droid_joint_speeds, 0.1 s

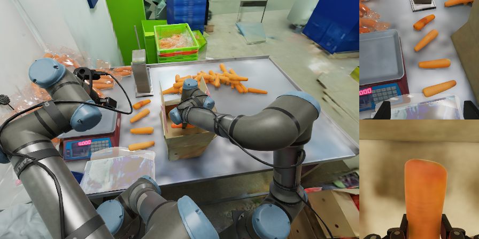R joints -50 -115 -94 -60 97 128, 542 24 102, -9 8 -99, -100 -4 8, 39. L joints -45 -53 -110 -86 72 41, 370 365 429, 48 1 -88, 0 -100 -1, 88. Camera -112 24 935, 64 3 -77, 3 -100 -1

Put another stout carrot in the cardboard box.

[0.00, -0.16, -0.04, 0.19, 0.01, -0.01, 1.00, 0.00, 0.00, 0.00, 0.00, 0.00, 0.00, 0.00]
